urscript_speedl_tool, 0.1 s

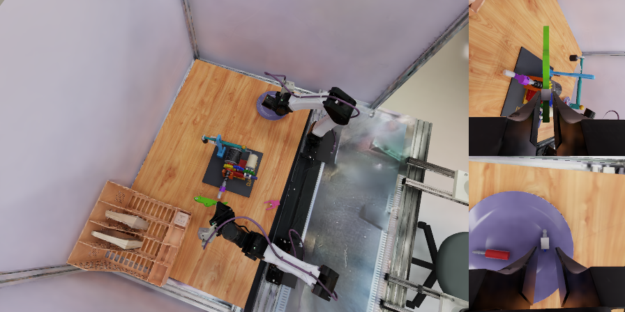R 247 1308 689, 20 70 68, 96 -2 -27, 26. L -64 1127 141, -66 47 59, -8 -82 57, 13. Camera 1349, 0 95 30, 100 0 0

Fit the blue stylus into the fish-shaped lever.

speedl(in_tool([-0.013, 0.003, 0.026, -0.01, -0.02, 0.02]), a=5) # right
rq_move(174) # right
speedl(in_tool([0.000, 0.000, 0.000, 0.00, 0.00, 0.00]), a=5) # left
rq_move(255) # left
